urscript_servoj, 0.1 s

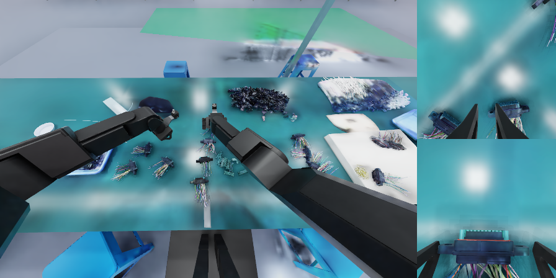R joints -37 -8 40 -40 -26 -29 47, 668 -12 26, 44 1 -90, 4 -100 1, 100. L joints 40 -46 -64 93 56 -1 -69, 521 224 129, 12 -12 -99, -70 -71 0, 18. Torso joints 33. Base. Camera 219 25 628, 50 0 -87, 0 -100 0
servoj([-0.6437, -0.1392, 0.6952, -0.7004, -0.4586, -0.5068, 0.8189]) # right
rq_move(1) # right
servoj([0.6932, -0.7975, -1.1241, 1.6309, 0.9768, -0.0240, -1.2095]) # left
rq_move(208) # left
set_torso([0.033])
set_base([0.000, 0.000, 0.0000])

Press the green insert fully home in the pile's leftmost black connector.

servoj([-0.6442, -0.1374, 0.6953, -0.6995, -0.4582, -0.5083, 0.8220]) # right
rq_move(0) # right
servoj([0.6932, -0.7975, -1.1241, 1.6325, 0.9768, -0.0240, -1.2095]) # left
rq_move(205) # left
set_base([0.000, 0.000, -0.0004])
